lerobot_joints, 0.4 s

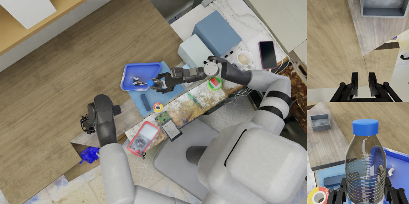R joints -13 43 -3 -125 26 33 24, 415 -142 120, 67 60 -43, 69 -72 8, 52. L joints -104 11 132 -60 -9 17 -72, 585 212 109, 26 43 -87, -86 51 0, 17. Camera 288 112 1173, 9 -16 -98, -84 -54 1
{"right_j1.pos": -13.2, "right_j2.pos": 42.8, "right_j3.pos": -3.2, "right_j4.pos": -124.6, "right_j5.pos": 26.3, "right_j6.pos": 32.6, "right_j7.pos": 24.0, "right_grip.pos": 71, "left_j1.pos": -104.1, "left_j2.pos": 11.3, "left_j3.pos": 131.8, "left_j4.pos": -60.5, "left_j5.pos": -9.4, "left_j6.pos": 17.3, "left_j7.pos": -71.6, "left_grip.pos": 23}

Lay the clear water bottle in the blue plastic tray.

{"right_j1.pos": 20.2, "right_j2.pos": 46.6, "right_j3.pos": -21.9, "right_j4.pos": -113.7, "right_j5.pos": 23.4, "right_j6.pos": 53.3, "right_j7.pos": 35.1, "right_grip.pos": 17, "left_j1.pos": -104.1, "left_j2.pos": 11.3, "left_j3.pos": 131.8, "left_j4.pos": -60.5, "left_j5.pos": -9.4, "left_j6.pos": 17.3, "left_j7.pos": -71.6, "left_grip.pos": 23}
